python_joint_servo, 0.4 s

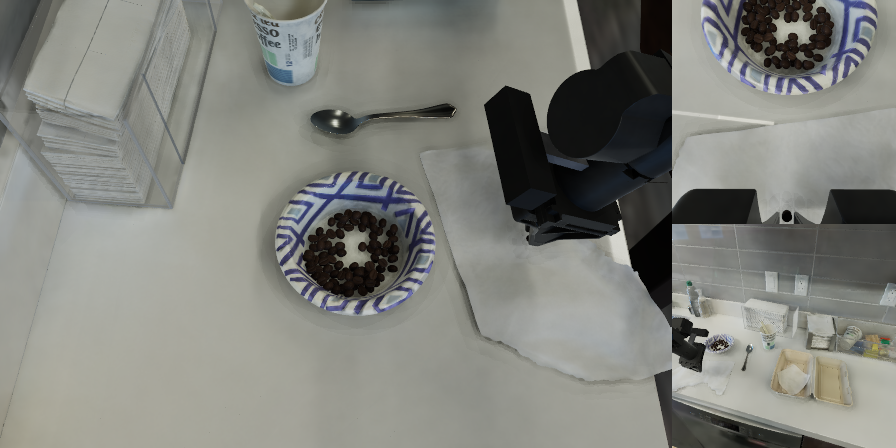R joints 18 105 63 -21 5 9, 362 113 30, 44 7 -89, 14 -99 0, 11. Camera 549 377 544, 3 -45 -89, -100 -8 1
arm.servo_j([0.319, 1.841, 1.094, -0.368, 0.079, 0.162])
arm.gripper.move(0.011)

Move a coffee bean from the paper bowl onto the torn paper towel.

arm.servo_j([0.322, 1.786, 1.130, -0.458, 0.081, 0.165])
arm.gripper.move(0.027)
